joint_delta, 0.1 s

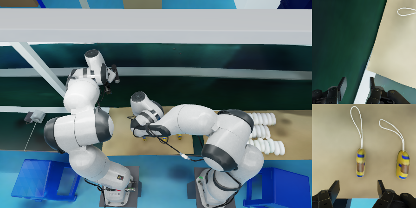R joints 46 7 8 -130 4 134 49, 292 135 146, -8 0 -100, 4 -100 0, 71. L joints -17 3 26 -126 -1 129 82, 532 376 211, 0 -1 -100, -95 -31 0, 46. Camera -98 28 1248, 45 3 -89, 2 -100 -2

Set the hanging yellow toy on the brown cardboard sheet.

done
